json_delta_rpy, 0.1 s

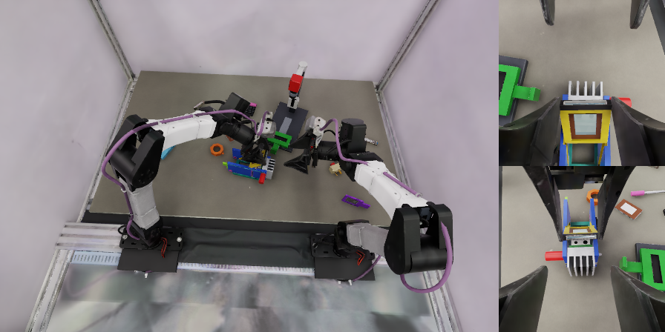R 248 -125 171, 24 94 -25, 97 -25 -3, 68. L 269 -49 127, -18 -85 -50, -98 18 4, 56. Camera -192 -1 869, 49 1 -87, 4 -100 2

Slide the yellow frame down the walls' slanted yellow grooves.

{"left": {"position": {"x": -0.6, "y": 1.9, "z": -1.5}, "rotation": {"roll": 0.0, "pitch": 0.0, "yaw": -0.4}, "grip": 0.49}}
